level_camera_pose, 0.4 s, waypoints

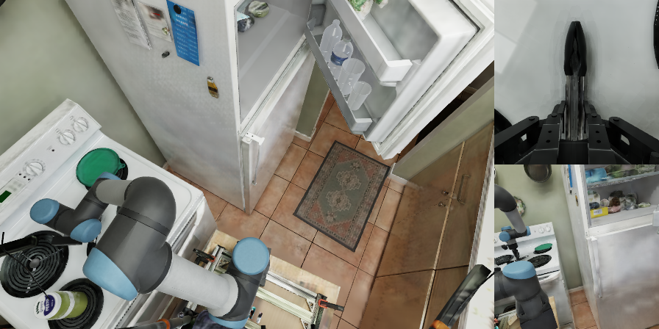R -617 1050 231, 0 100 0, -100 0 -4, 18. Camera 1074, 0 89 45, 100 0 0
R346762308500600500400500496018

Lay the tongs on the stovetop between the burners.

R346764308500600500400500496000
